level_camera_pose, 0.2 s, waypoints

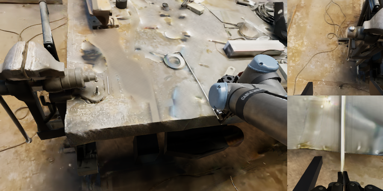R 430 689 410, 2 100 -8, 96 1 29, 5. L -454 337 169, -16 88 45, 95 0 33, 88. Camera 712, 12 80 58, 99 -15 0
R607672353502600492596501529005 L387584292484588545595500533088

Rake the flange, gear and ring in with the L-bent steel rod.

R612672341501600495597500526000
